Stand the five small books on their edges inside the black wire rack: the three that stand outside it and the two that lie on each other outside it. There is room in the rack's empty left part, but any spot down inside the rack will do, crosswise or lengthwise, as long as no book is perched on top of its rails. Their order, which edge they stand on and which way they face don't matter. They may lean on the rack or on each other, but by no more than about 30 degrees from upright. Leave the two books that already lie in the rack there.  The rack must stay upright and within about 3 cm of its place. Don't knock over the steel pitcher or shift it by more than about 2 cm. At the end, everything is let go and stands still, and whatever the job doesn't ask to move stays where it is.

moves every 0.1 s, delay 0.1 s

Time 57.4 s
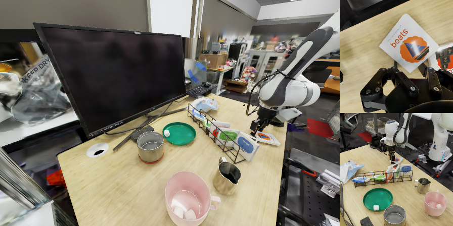C531 R625612379499600500409499460058e631452319

R520498487501511500500
R519498486501510500500
R517498485501508500500
R516498484501506500500
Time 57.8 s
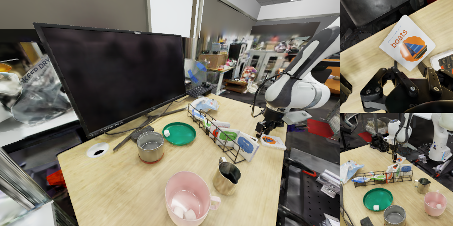C531 R631612375499600500405499467058e633451317

R514498483501504500500
R513499483
R510499486
R507499491
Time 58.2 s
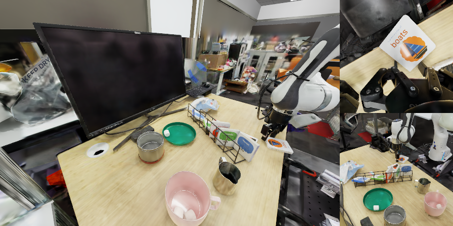C531 R635613369499600499404499471058e635450316

R504498497
R501496501
R499483503501501503500
R498470504501503506500
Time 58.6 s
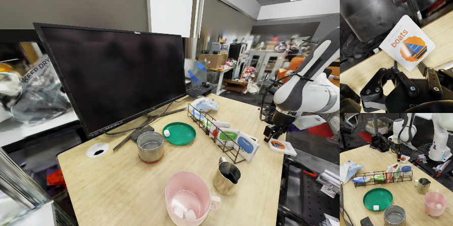C531 R635612368499600500404499471058e636449314

R502466500501506511500
R505465494500509516500
R510472486499511521500
R516478483499512524500
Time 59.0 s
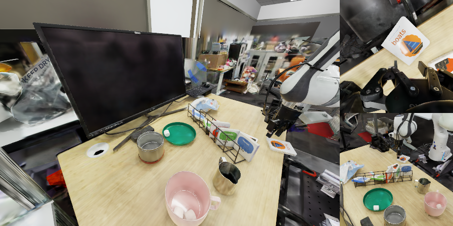C531 R637604367487599501403488478058e644445306

R520483483500512525500
R520485485500512525500
R520486486501512525500
R519486487501513526500
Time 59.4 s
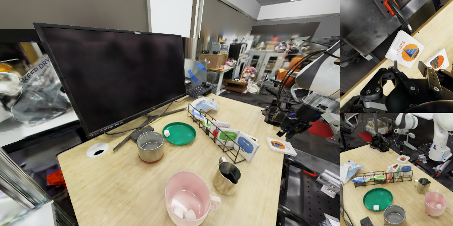C531 R644601361465593502407465491058e652443300

R518491489501513526500
R518495490501514525500
R517505493501513523495
R516513495500511520495
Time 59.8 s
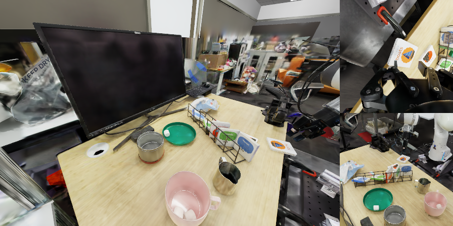C531 R647598356442581510419441503056e657443301

R517519498499509516500
R516519502498505509500
R516519503497504507500
R514518504497503506500
